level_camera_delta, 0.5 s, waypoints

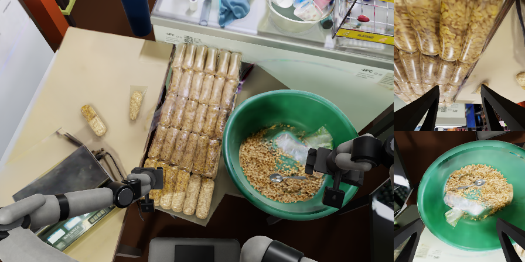R 341 820 229, 8 100 -3, -95 8 30, 89. L -176 1050 301, 0 87 49, -100 0 0, 50. Camera 1216, -1 92 40, 100 2 0

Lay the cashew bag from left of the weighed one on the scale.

R500500500500500500499 L584537435500522500501
